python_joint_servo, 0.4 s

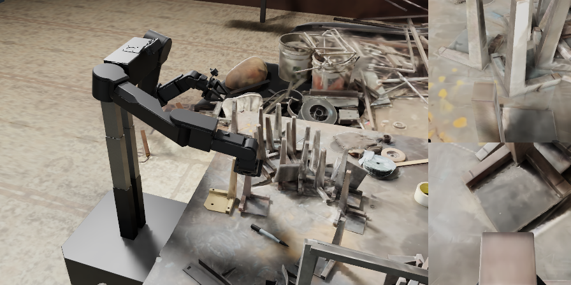R joints -79 18 90 -24 6 83 -50, 566 -161 152, -15 70 -70, 99 13 -7, 21. L joints -16 -5 17 140 15 -6 -59, 308 267 209, 91 2 -41, 2 -100 0, 63. Camera 923 -1520 1234, -29 77 -56, 94 35 0
right.servo_j([-1.380, 0.306, 1.565, -0.419, 0.106, 1.457, -0.874])
right.gripper.move(0.021)
left.servo_j([-0.287, -0.081, 0.294, 2.450, 0.270, -0.111, -1.038])
left.gripper.move(0.063)

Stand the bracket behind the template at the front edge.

right.servo_j([-1.434, 0.333, 1.590, -0.432, 0.019, 1.457, -0.849])
right.gripper.move(0.000)
left.gripper.move(0.064)
